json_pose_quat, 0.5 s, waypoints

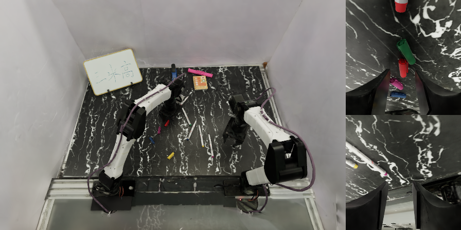R 194 -245 85, -1 -1 -100, -49 -87 1, 38. L 349 58 23, 0 1 -100, -51 -86 0, 38. Camera -170 0 954, 51 3 -86, 0 -100 -3
{"right": {"position": [0.194, -0.245, 0.085], "rotation": [0.004, 0.967, -0.254, -0.002], "gripper": 0.038}, "left": {"position": [0.349, 0.058, 0.023], "rotation": [0.003, -0.965, 0.263, 0.002], "gripper": 0.038}}

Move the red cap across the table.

{"left": {"position": [0.348, 0.059, 0.009], "rotation": [0.004, -0.967, 0.255, 0.006]}}
